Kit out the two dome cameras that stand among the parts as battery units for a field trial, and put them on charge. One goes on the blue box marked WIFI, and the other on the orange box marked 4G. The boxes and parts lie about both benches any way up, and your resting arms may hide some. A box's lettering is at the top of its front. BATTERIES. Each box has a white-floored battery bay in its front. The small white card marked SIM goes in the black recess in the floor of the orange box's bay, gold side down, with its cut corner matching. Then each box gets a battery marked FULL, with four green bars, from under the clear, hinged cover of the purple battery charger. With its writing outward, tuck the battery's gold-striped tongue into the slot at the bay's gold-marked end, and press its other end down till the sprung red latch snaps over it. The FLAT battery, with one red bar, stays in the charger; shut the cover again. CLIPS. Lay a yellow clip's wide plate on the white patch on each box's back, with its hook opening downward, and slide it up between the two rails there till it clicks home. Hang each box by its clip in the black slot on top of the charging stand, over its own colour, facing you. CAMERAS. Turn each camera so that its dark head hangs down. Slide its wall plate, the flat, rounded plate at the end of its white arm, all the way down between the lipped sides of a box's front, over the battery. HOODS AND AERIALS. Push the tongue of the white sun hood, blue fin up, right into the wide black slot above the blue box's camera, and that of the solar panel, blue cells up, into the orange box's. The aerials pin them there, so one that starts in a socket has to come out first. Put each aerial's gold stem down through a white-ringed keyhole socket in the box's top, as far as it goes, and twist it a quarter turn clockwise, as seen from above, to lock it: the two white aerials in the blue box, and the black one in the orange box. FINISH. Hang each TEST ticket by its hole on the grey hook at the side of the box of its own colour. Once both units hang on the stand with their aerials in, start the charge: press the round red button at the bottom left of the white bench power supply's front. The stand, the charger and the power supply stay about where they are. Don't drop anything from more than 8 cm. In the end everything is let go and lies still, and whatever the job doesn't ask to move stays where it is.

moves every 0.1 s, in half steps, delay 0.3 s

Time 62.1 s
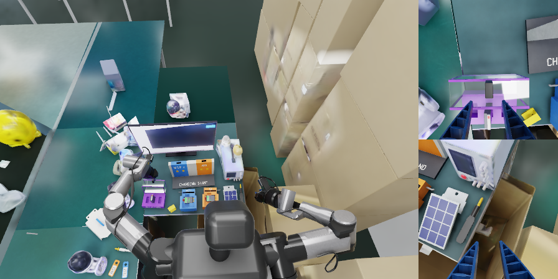C557 R574824369474582551589500546026e630727296 L411824393501598518600500497035e404736320

L500526506
L499524504
L499518502
L499514502
L499510502
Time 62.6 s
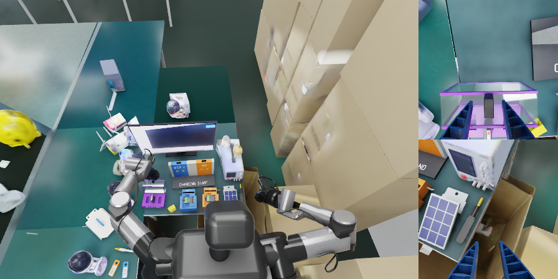C557 R574824369474582551589500546026e630727296 L411833394501598518600500497035e408741322

L501508503
L499504502500502500474
L499502502500502500474
L500500500500500500485
hold
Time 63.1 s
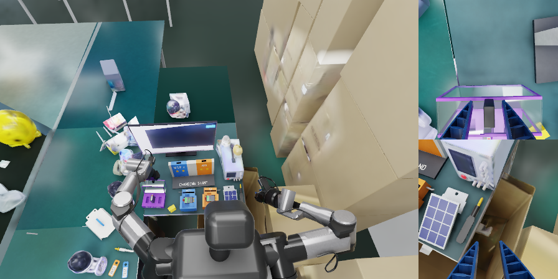C557 R574824369474582551589500546026e630727296 L411836395501598518600500496030e409743323

hold
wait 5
L499494491508500501500
L498490480517500499500
L499486472523500499500
L497486470523500499500
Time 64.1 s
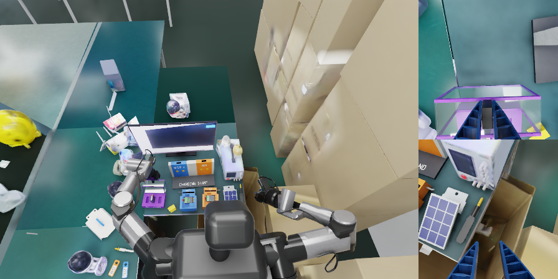C557 R574824369474582551589500546026e630727296 L412836395501598519600500496012e408742322

L498488461528502499500
L498488455534502499500
L499492447536502499500
L500496443534502499500
L498504442534502499500
